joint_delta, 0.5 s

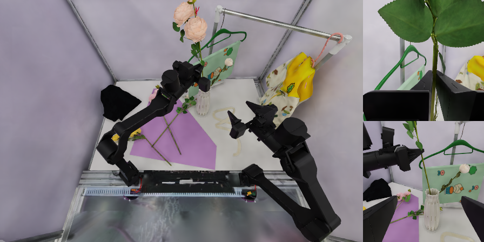R joints 29 32 56 -31 -1 0, 204 -191 391, 86 49 -11, 50 -87 -1, 86. L joints -42 97 83 23 0 0, 405 -56 429, 74 -66 16, -67 -75 0, 2. Camera -110 13 855, 49 3 -87, 1 -100 -3

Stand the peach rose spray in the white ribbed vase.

R501507505493501501500 L500526478530499502498
